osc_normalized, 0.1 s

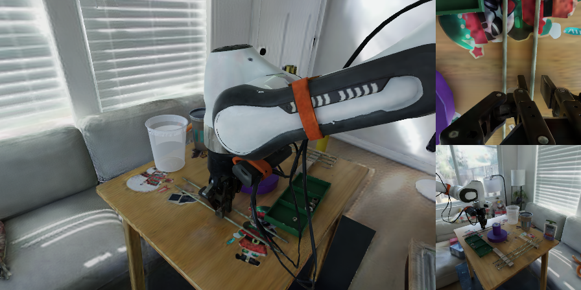R 569 144 21, 0 0 -100, 22 98 0, 23. Camera 380 534 424, 41 -77 -48, -88 -48 2

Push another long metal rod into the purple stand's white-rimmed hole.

[-0.001, 0.000, -0.002, 0.000, 0.000, 0.000, 0.47]
